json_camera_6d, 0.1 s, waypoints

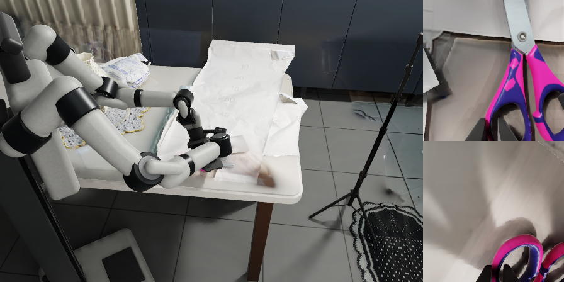R -16 102 1316, -10 54 84, -37 -80 47, 6. L -24 64 1357, 30 86 41, -16 47 -87, 7. Camera 985, 0 -73 -68
{"right": {"position": [-0.016, 0.102, 1.316], "rotation": [-0.924, 0.261, -0.280, -0.369, -0.801, 0.472], "gripper": 0.006}, "left": {"position": [-0.024, 0.064, 1.357], "rotation": [0.941, -0.193, -0.279, -0.162, 0.465, -0.870], "gripper": 0.007}}

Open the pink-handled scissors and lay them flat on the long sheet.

{"right": {"position": [-0.015, 0.099, 1.310], "rotation": [-0.927, 0.257, -0.272, -0.363, -0.796, 0.484], "gripper": 0.000}, "left": {"position": [-0.026, 0.059, 1.350], "rotation": [0.939, -0.202, -0.277, -0.162, 0.449, -0.878], "gripper": 0.000}}
